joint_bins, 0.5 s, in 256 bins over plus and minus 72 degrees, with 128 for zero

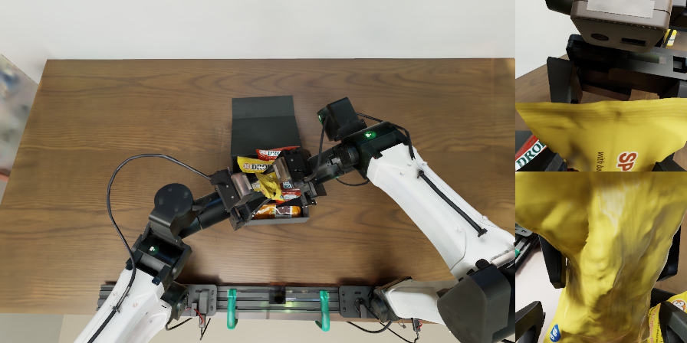R joints 25 92 72 -56 -58 -80, 233 12 222, -24 82 -52, 94 33 8, 74. L joints -25 48 24 12 38 7, 227 33 257, 45 -88 -16, -89 -46 2, 41. Camera 68 38 792, 33 2 -94, 1 -100 -2

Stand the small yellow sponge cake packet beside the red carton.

110 132 144 93 127 101 204 128 128 128 128 129 128 112
